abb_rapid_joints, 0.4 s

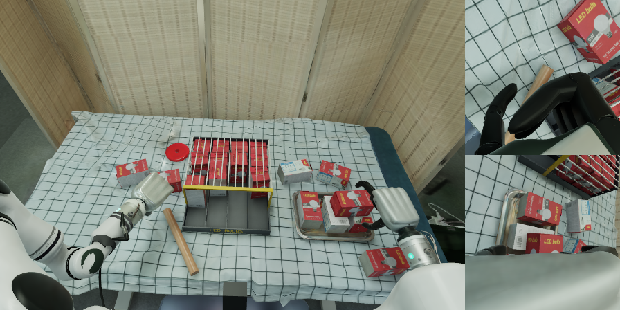R joints 10 -74 3 -88 -90 85 -15, 351 -354 182, 43 45 -78, 84 13 53, 96, tips -16 72 137, -24 156 139, -30 84 91, -39 83 66, -55 82 58. L joints -43 -77 4 -110 53 72 72, 391 231 118, 20 7 -98, 85 -51 14, 68, tips 2 81 134, 16 139 149, 20 81 84, 34 84 73, 49 86 63. Camera -44 12 827, 66 -1 -75, 1 -100 2
T_ROB_R: MoveAbsJ [9.7,-74.0,3.0,-88.2,-89.7,85.3,-15.0], vmax, fine, tool0;
T_ROB_R: g_MoveTo 96.0;
T_ROB_R: Set_thumb [-15.8,71.6,136.8];
T_ROB_R: Set_index [-23.7,156.0,138.9];
T_ROB_R: Set_middle [-30.3,84.0,90.7];
T_ROB_R: Set_ring [-38.9,83.0,65.9];
T_ROB_R: Set_little [-55.2,82.3,58.4];
T_ROB_L: MoveAbsJ [-43.2,-77.2,3.5,-109.6,53.3,72.2,71.7], vmax, fine, tool0;
T_ROB_L: g_MoveTo 68.4;
T_ROB_L: Set_thumb [1.9,80.8,133.7];
T_ROB_L: Set_index [16.3,139.3,148.9];
T_ROB_L: Set_middle [19.6,81.3,84.2];
T_ROB_L: Set_ring [33.8,83.9,72.6];
T_ROB_L: Set_little [49.1,85.9,62.6];

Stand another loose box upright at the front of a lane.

T_ROB_R: Set_ring [-39.0,82.9,66.0];
T_ROB_L: MoveAbsJ [-46.7,-74.3,-5.6,-108.4,33.8,67.6,66.0], vmax, fine, tool0;
T_ROB_L: g_MoveTo 86.7;
T_ROB_L: Set_thumb [2.3,75.5,137.1];
T_ROB_L: Set_index [15.1,146.1,148.6];
